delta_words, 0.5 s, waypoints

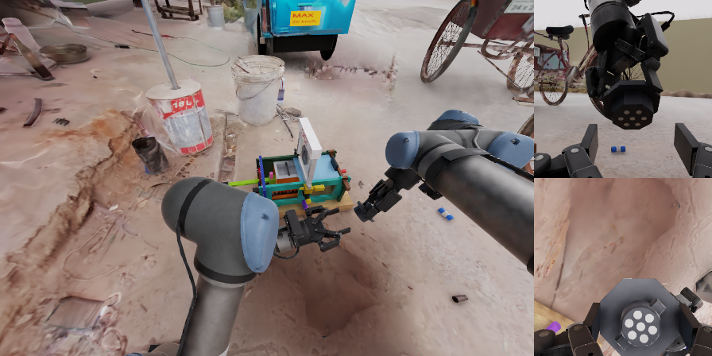R 291 499 301, -53 78 -33, -33 -54 -77, 66. L 220 523 285, 95 -22 21, 20 -4 -98, 66. Camera 750, -2 75 66, 100 3 0

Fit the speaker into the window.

R close 40 L right 51 up 11 away 12 ccw 1 tipright 1 open 1
